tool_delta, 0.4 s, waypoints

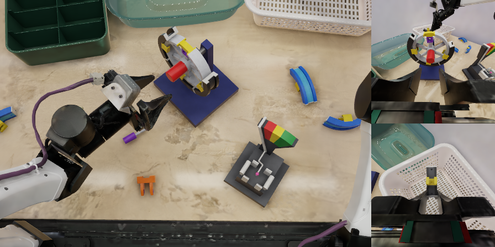R 273 732 629, -67 48 56, 62 -3 78, 30. L -62 691 319, 73 1 68, 68 0 -73, 49. Camera 848, -1 94 33, 100 1 0

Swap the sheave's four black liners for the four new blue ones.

R451514521501502499486 L500500500500500500501
